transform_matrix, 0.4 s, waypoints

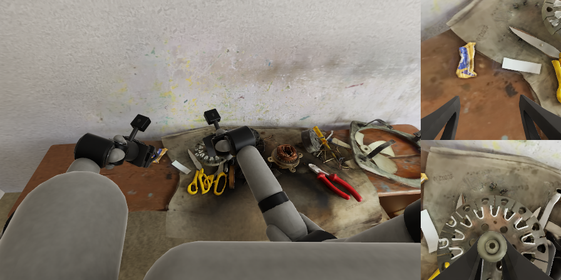R 574 69 110, 62 32 -72, 45 -89 -1, 16. L 510 280 134, 58 -27 -77, -43 -90 -1, 59. Base. Camera 63 61 654, 70 2 -72, 1 -100 -1
right matrix: 0.644 0.450 0.619 0.574 0.318 -0.893 0.318 0.069 0.696 -0.008 -0.718 0.110; gripper: 0.016
left matrix: 0.695 -0.429 0.577 0.510 -0.337 -0.903 -0.265 0.280 0.635 -0.010 -0.773 0.134; gripper: 0.059
base: 0.000 0.000 0.000

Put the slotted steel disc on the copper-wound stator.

right matrix: 0.636 0.440 0.634 0.574 0.318 -0.898 0.305 0.055 0.703 0.007 -0.711 0.171; gripper: 0.000
left matrix: 0.695 -0.428 0.578 0.510 -0.337 -0.904 -0.265 0.280 0.635 -0.011 -0.772 0.134; gripper: 0.060
